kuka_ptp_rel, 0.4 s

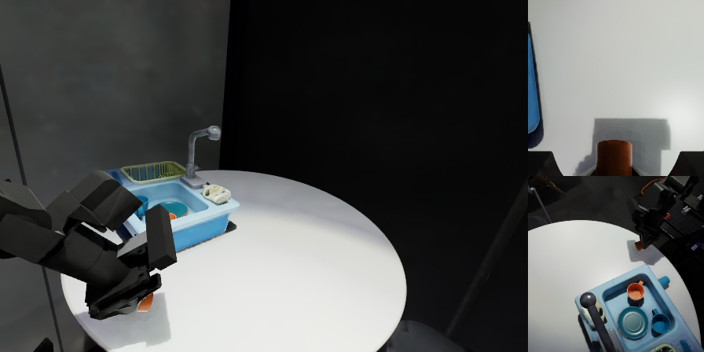R joints -8 94 53 -12 0 30, 381 -32 49, 60 -9 -80, -52 -80 -30, 34. Camera 193 -361 431, 82 44 -36, 52 -85 13

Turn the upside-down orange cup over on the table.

PTP_REL {A1 2.40, A2 -2.89, A3 -14.52, A4 20.73, A5 3.01, A6 -12.07}
GRIP(0.0)
